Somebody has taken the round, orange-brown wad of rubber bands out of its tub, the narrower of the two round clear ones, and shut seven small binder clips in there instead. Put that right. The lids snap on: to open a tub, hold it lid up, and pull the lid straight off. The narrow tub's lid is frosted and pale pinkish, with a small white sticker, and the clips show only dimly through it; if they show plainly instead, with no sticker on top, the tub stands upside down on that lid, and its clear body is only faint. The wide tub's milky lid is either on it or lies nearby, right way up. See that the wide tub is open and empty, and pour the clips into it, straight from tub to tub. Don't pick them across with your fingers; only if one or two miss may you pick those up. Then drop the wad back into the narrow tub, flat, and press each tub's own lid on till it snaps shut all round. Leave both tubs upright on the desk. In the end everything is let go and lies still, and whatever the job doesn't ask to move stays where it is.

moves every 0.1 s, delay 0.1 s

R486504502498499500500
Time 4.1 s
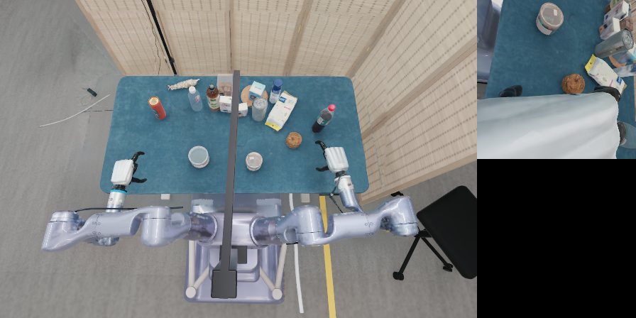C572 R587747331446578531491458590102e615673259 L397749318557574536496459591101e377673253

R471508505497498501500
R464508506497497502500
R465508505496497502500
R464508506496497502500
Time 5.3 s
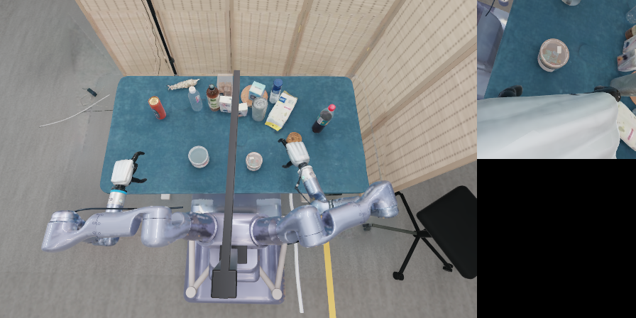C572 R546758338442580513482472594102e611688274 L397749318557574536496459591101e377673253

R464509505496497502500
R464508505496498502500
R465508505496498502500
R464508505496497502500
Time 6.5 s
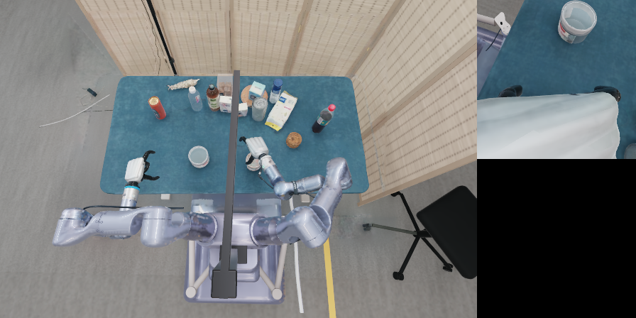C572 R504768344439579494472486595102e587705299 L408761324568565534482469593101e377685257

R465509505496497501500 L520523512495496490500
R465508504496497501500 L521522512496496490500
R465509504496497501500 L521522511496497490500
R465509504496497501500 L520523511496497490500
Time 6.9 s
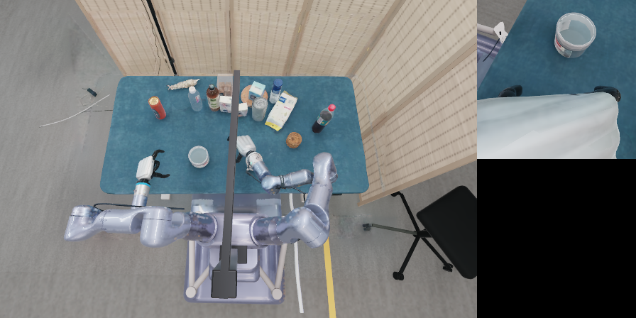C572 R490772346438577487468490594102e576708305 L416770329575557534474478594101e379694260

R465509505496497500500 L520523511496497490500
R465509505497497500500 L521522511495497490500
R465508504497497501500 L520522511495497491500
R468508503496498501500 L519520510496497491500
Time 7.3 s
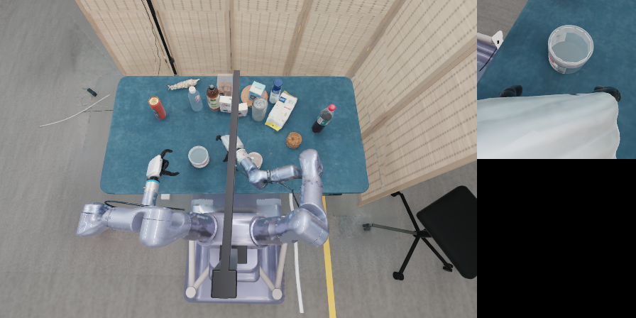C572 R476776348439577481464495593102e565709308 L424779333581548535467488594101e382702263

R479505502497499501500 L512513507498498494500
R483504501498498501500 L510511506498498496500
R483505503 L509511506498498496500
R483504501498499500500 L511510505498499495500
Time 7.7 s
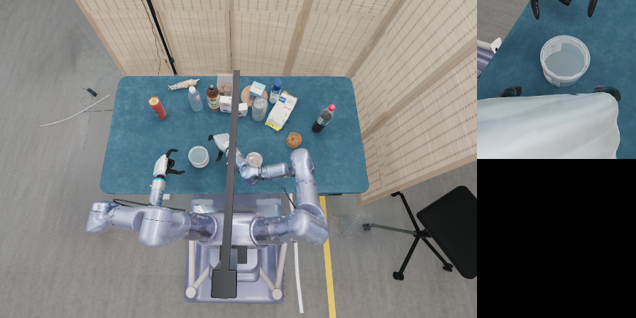C572 R468778350438575478463497593102e558709309 L428785336583543536463494593101e384708265

R486503500 L508508505498499496500
R489502501499499500500 L506507504499499497500
R491503501 L505506503499499498500
R492502501499499500500 L504505502499499498500
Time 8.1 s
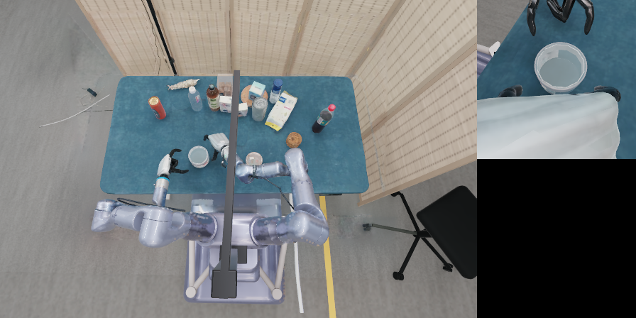C572 R463779350438575476462499592102e553709310 L431788337584540536462498592101e386710267

R493502500e491493504 L504504503
R493502500e491493504 L504505503499499498500
R494502501500499500500 L504504503
R496501501 L503503502
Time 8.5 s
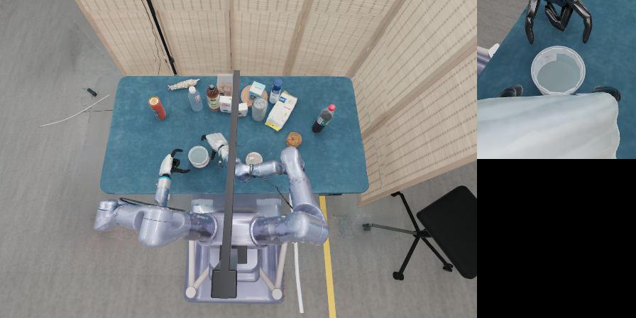C572 R460780350438574475461500592102e550708310 L432789338585538537461499592101e387712267

R497501499
hold
hold
hold
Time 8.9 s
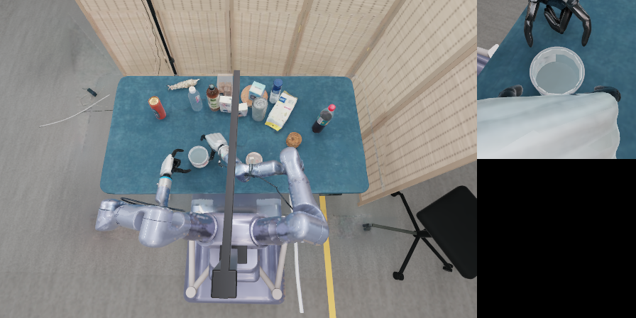C572 R460780350438574474461500592102e549709310 L433790339585538537460500592101e388714268

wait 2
R493508497 L510505504
R487517494 L521509508
R486517492 L525508509
R490513494 L520507508
R494508497e487497500 L513505506
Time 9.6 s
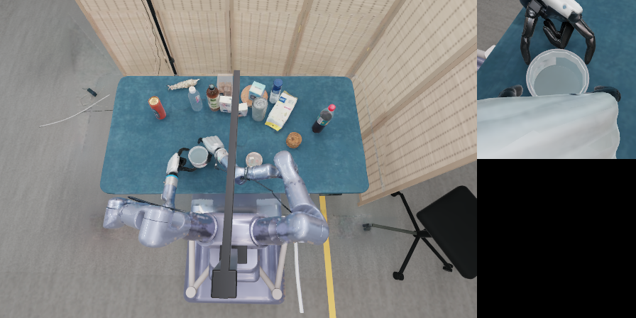C572 R454786348438574474461500592102e544711308 L441794342585538536461500592101e392718270

R495506497e488494502 L511504505
R499503500501499498474 L505502503500500499464
R501502501500500499474 L502500501500500499464
R501501501500500500485 L500500500500500500482
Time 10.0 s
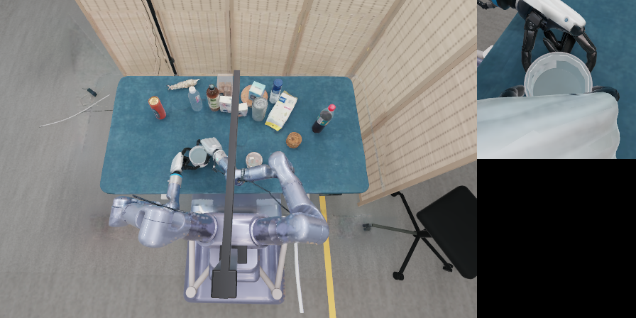C572 R453787347438574474461500592096e541711308 L443794343585537537461500592088e394720271

R501501501500500500485 L500500500500500500482
R501496500500500500485e497491504 L500500500500500500482
R501492500e497486507
R500488500
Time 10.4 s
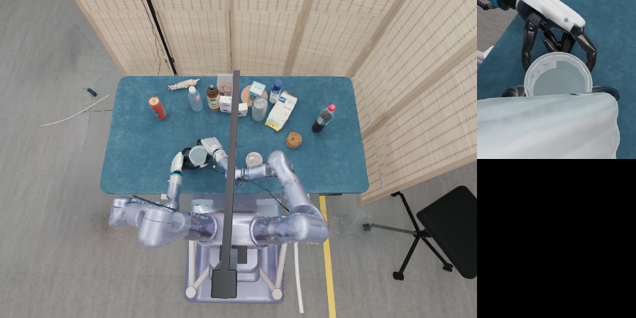C572 R454786347438574474461500592096e541709309 L444794343586537536461500592088e394720271

R499486500 L498501499
R499480500 L497501499
R500476500
R513482507 L499500499500500500518
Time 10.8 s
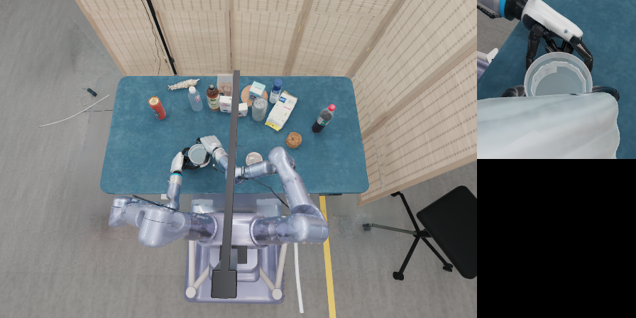C572 R454779347438574473460500592095e543704311 L443794343585538537461500592087e394720271

R528492513 L501500500500500500518
R536498516 L501500500500500500509
R522498509e517491504
R521502510e516494502
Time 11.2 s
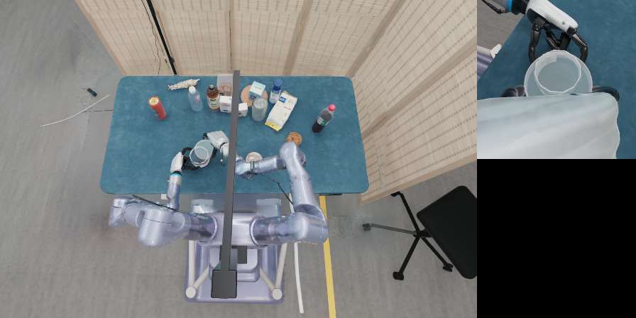C572 R464776353438574474462500592095e552700313 L443794343585538537461500592094e394720271

R526505512
R533507516
R528513516
R525520516500501499490
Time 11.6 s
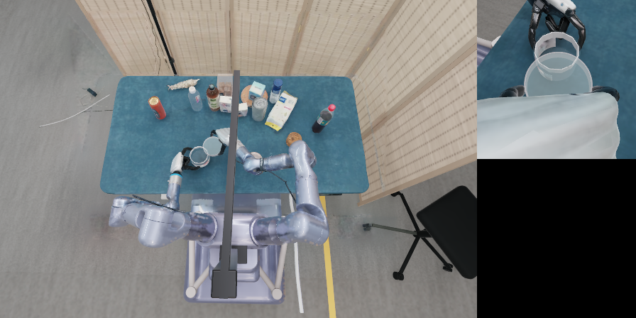C572 R475779358438574474461500592095e559700313 L443794343585538537461500592094e394720271

R524524516
R514515508
R513518507
R514525509
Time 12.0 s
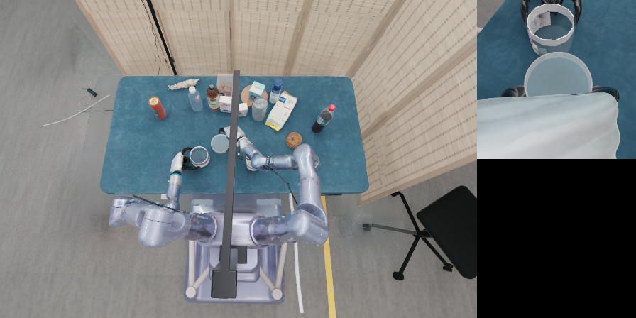C572 R481787363438574474461500592095e563705311 L443794343585538537461500592094e394720271

R514522508
R505517503
R500519500
R501516499
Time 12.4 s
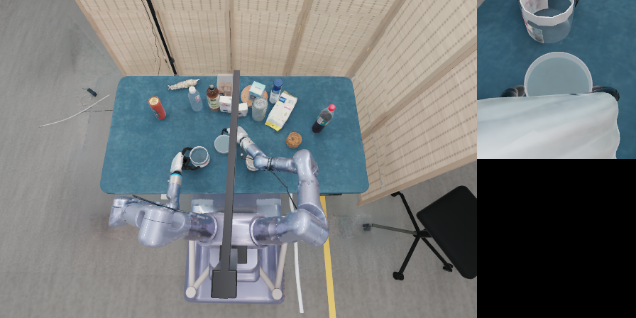C572 R485796366438574474462500592095e563711308 L443794343585538537461500592094e394720271

R501510499
R500504500500501500514 L490494496
R501502500500501500510 L480487492
R500500500500501500506 L477485490
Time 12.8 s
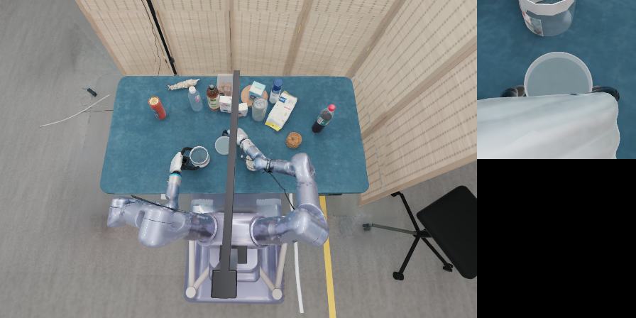C572 R485798366438574475462500593096e562714306 L440792342585537537461500592094e392717270

L482484491500501501500
R505490501 L505479494500505500500
R511481503 L524474498500509501500
R517477505501502500500 L534477501500510500500
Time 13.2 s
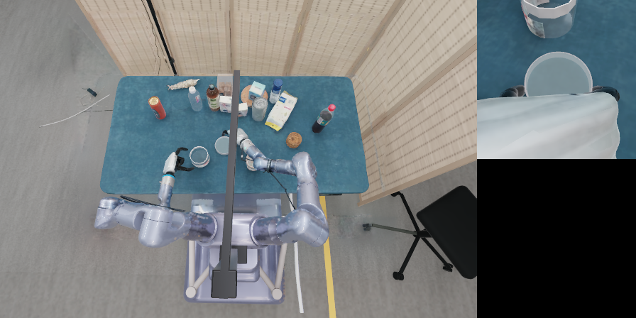C572 R487794366438574474462500592096e564711307 L442783339587538531467499594094e387711270

R517479500500503500500 L531484502499508500500
R514481497499504500500 L530487501499507499500
R516478494500506500500 L532490502500508499500
R518476489500508500500 L534494502500509500500
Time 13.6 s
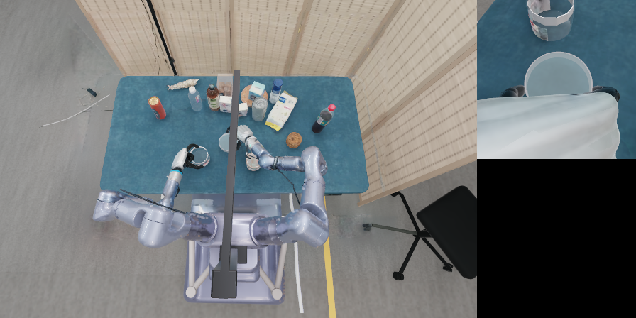C572 R493784363437574479468500595096e572702309 L457777340591538519480499598095e388708277

R520476487500509500500 L536495501500509499500
R523480486500510500500 L537497501499509499500
R525484485500511500500e512489499 L537500501499509500500
R526487484500511500500e510492498 L537500501500509499500
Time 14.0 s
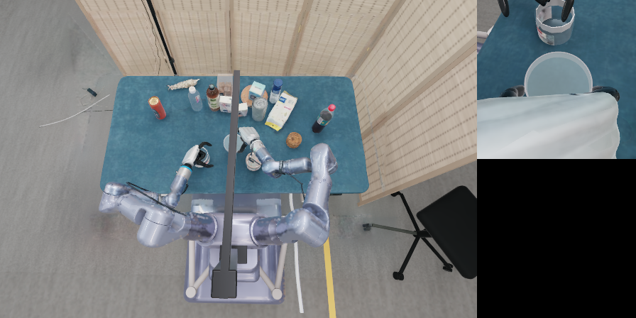C572 R502776357434574487481500598096e577698309 L472775341592538507493500600095e393710284

R527492483500512499500 L535504501500509500500
R529497481500512499500 L535506502500509500500
R528499480500512500500 L536506502499509500500
R527503480500512500500 L534511501499509500500
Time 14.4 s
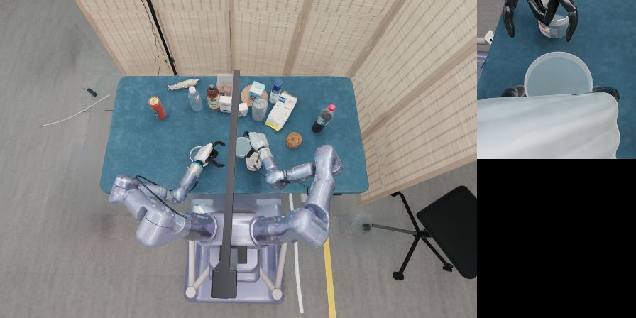C572 R511774351433574497496500600096e580699307 L484777342592538496504500600095e399713290

R527506480500512500500 L532515501500508500500
R525507481499511500500 L529516501500508500500
R515504488499507500500 L520509500500505499500
R512504491500505500500 L514509500500504500500
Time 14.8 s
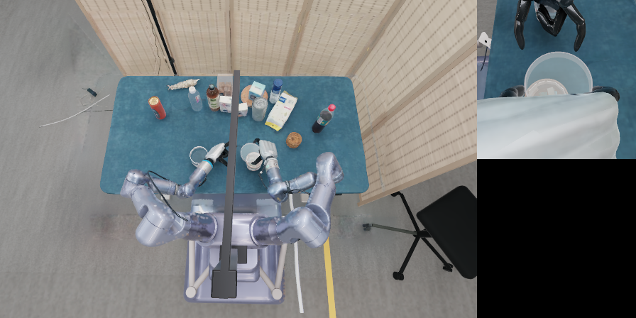C572 R520776344433574506510500600096e582706303 L495782343592537487514500599095e406716295

R512506490500505500500 L513511501500503500500
R512508490499506499500 L513511500500503500500
R509505492500505499500 L511509500500503500500
R508504493500503500500 L509507500
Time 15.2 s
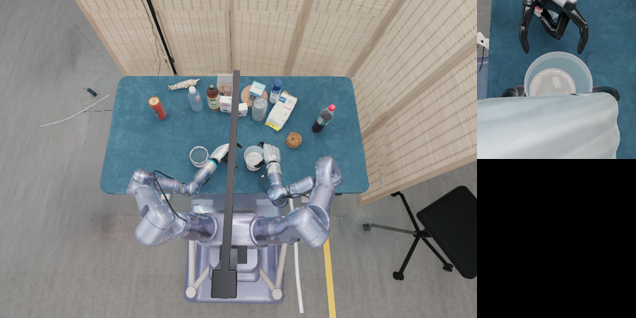C572 R524778341434574512517500599096e583710300 L500786343591537483518500598095e409718296

R507504494500502500500 L507505500500502500500
R506503495500502500500 L506505500
R505503496500503500500 L505505501500502501500
R506503496 L505505500
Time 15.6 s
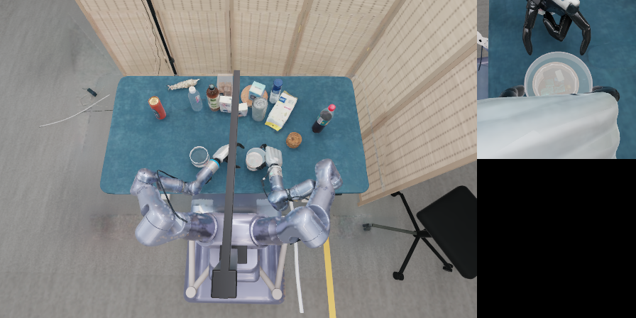C572 R526779339434574514520500598096e583712299 L503788343591538481521500598095e412719297

R506503496499502499500 L505504501500502500500
R505503497 L503503501
R502502498 L501502500
hold
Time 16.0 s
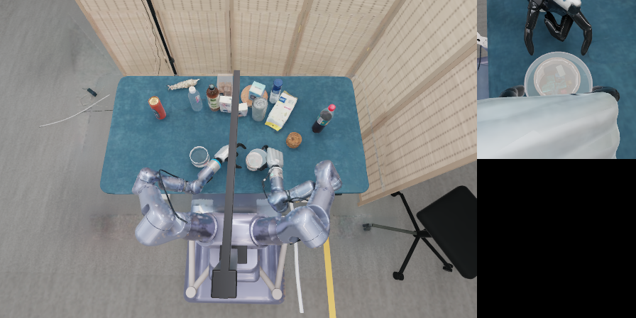C572 R528780338435574514522500598096e583712298 L504789343590538480522500597095e413719297

hold
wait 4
R506490504500501500500
R511480508
R510479521501503500500
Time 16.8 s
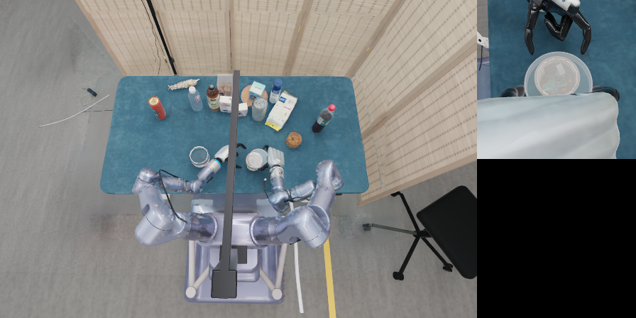C572 R530777339435575515523500597096e585710299 L504789343590538480522500598095e413720297

R505484530501504500500
R502486531501504501500
R503497532500504500500
R504508533500504500500
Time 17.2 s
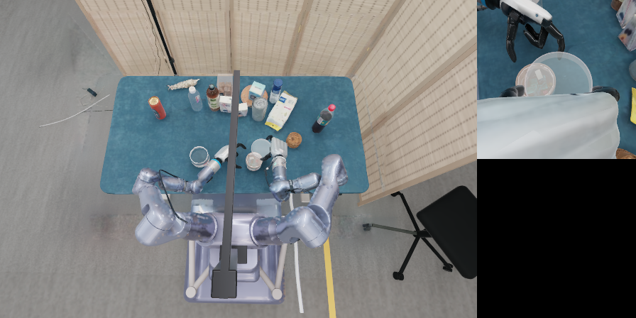C572 R532772351436574519529500596096e585704301 L504790343590538479522500598095e413720297

R503511530500503500500
R501518525500503500500
R499525522
R500527518500502501500
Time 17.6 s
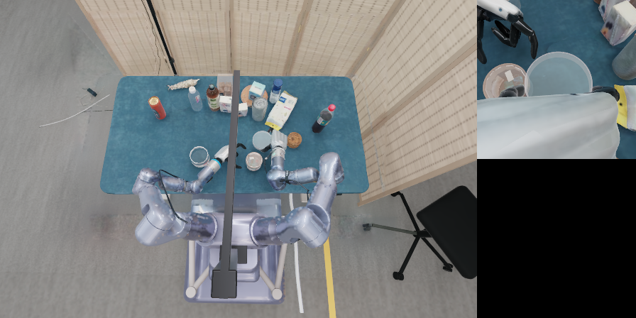C572 R534780363437574522533500594096e582706303 L504790343590538479522500597095e413720297

R500528515
R499532513500501500500
R499524508
R498519503
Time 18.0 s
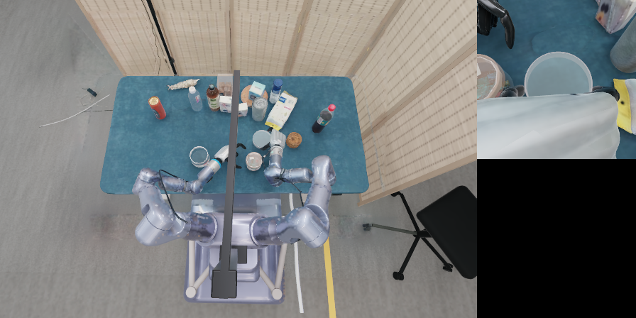C572 R535792368438574524536500593096e578712302 L504790343590538479522500597095e413720297

R498520502
R498517500
R499511500
R500506500
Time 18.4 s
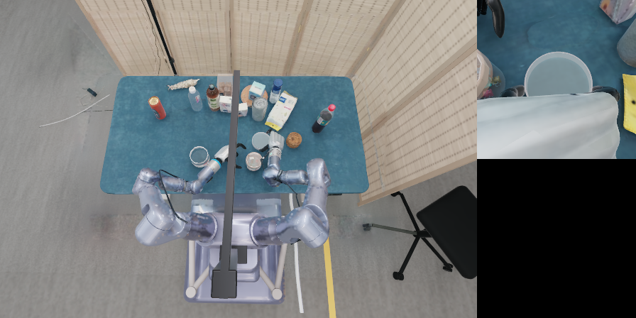C572 R534798368437574524535500594096e575716300 L504790343590538479522500597095e413720297

R501504499
R501503499
R502503500
R502504499
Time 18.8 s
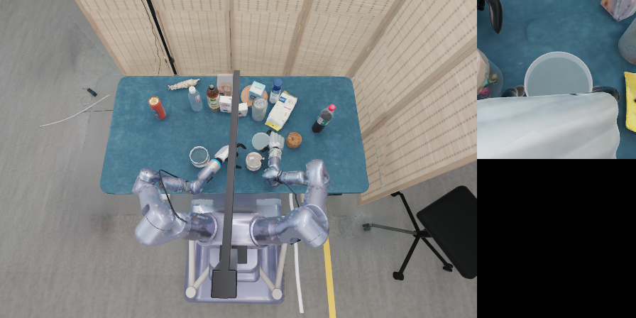C572 R535799368437574524535499594096e575716300 L504790343590538479522500597095e413720297

R502505498
R507503496
R510499496
R513496496
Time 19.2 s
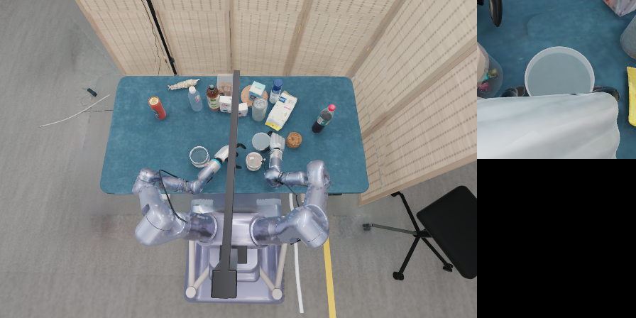C572 R538800367437574524535500594096e577716299 L504790343590538479522500597095e413720297

R513496496
R509490497
R505484498
R503481500
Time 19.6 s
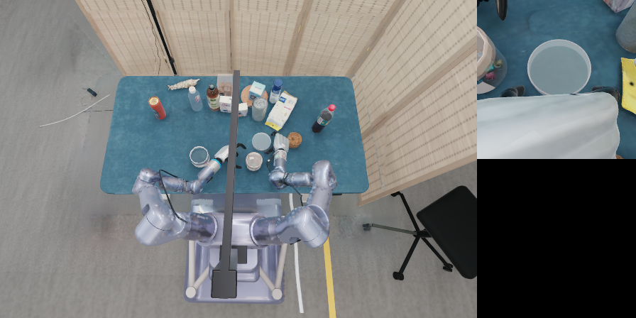C572 R541796365437574523535500594096e581713299 L504790343590538479522500597095e413720297

R505481500
R503488500
R501496501
hold
